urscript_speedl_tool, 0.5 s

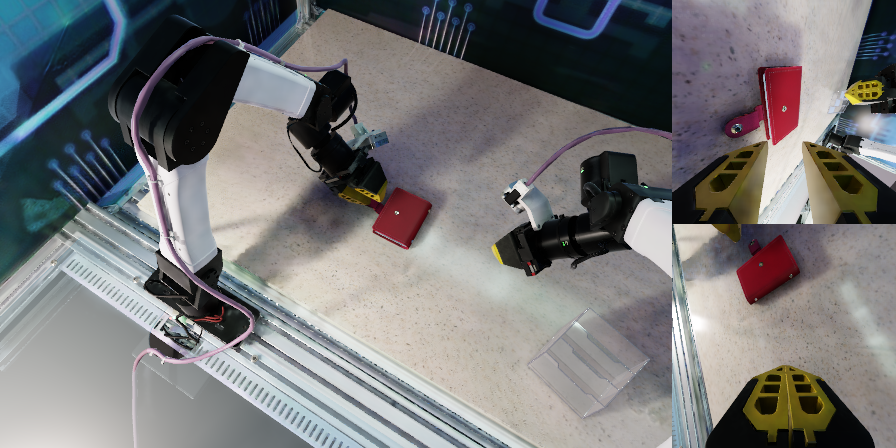R 266 635 302, -52 82 23, 76 33 56, 0. L 63 648 412, 65 65 -41, 55 -76 -33, 37. Camera 705, 0 87 49, 100 0 0

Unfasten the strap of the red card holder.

speedl(in_tool([0.000, -0.001, 0.000, -0.03, 0.04, -0.68]), a=5) # right
rq_move(255) # right
speedl(in_tool([-0.006, -0.014, 0.024, 0.00, -0.01, 0.00]), a=5) # left
rq_move(160) # left
